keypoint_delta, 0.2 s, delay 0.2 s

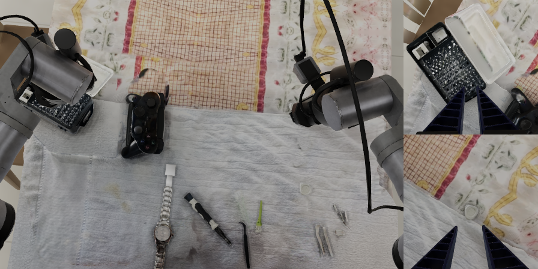R 233 1045 376, -19 92 35, 88 0 48, 43. L -287 1014 399, -15 95 27, 88 0 47, 21. Camera 1104, 0 96 29, 100 0 0

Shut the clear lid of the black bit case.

R500500500496500498504500502 L506507502525494513509494533
